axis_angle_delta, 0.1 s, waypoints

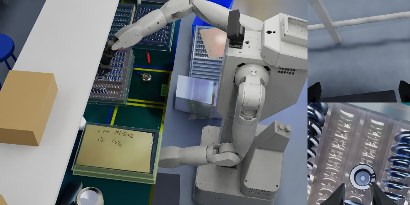R 800 -53 108, 36 12 -92, 36 -93 2, 30. L 605 284 -313, 80 6 -60, -2 -99 -13, 89. Base. Camera 220 1497 1830, 11 -62 -77, -98 -17 0

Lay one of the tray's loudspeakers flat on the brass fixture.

right position: -0.6 1.5 3.8; rotation: 0.24 -0.86 -0.46 7.3; gripper: 3.1
left position: 0.0 0.0 0.0; rotation: -0.13 -0.29 -0.95 0.1
base: 0.0 0.0 0.0
